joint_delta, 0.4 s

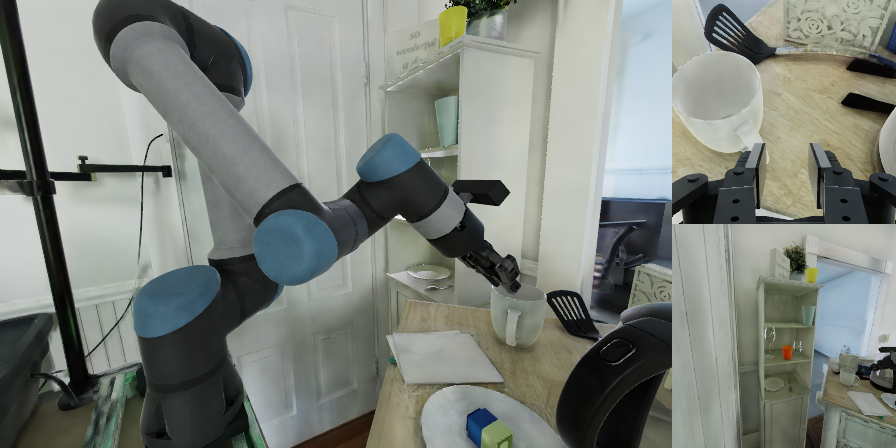R joints -236 -96 141 -175 -64 -28, 451 -241 252, 67 -24 -70, -32 -95 1, 26. Camera 7 -458 434, 51 84 -18, 85 -53 -4

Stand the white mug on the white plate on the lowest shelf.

R606637511270318667501
